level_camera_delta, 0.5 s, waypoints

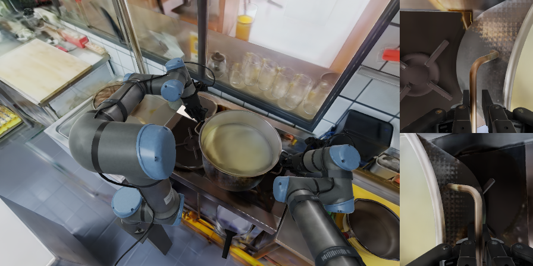R 344 816 426, -25 89 38, 76 43 -49, 9. L 9 806 650, 36 91 -23, 76 -42 -49, 16. Camera 1006, 0 81 59, 100 0 0

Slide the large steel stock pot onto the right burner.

R496497502500500500491 L497506502500500500499
